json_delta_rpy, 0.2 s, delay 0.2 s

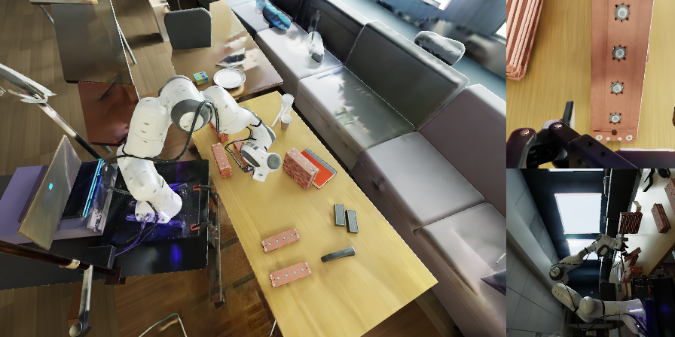R 455 221 97, -21 52 -83, 91 41 3, 89. Camera 379 -481 1173, 6 53 -84, 100 -10 1

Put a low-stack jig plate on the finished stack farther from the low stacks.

{"arm": {"position": {"x": 0.1, "y": 0.4, "z": 0.3}, "rotation": {"roll": 0.1, "pitch": 0.1, "yaw": 0.0}}}
